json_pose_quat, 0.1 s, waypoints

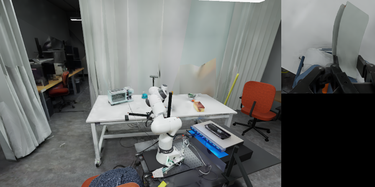R 316 766 132, 0 32 -95, 94 31 10, 36. Camera -458 -783 926, 28 90 -34, 95 -30 0
{"arm": {"position": [0.316, 0.766, 0.132], "rotation": [0.093, -0.571, -0.805, -0.131], "gripper": 0.036}}

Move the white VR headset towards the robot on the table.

{"arm": {"position": [0.315, 0.767, 0.130], "rotation": [0.096, -0.572, -0.805, -0.129], "gripper": 0.064}}
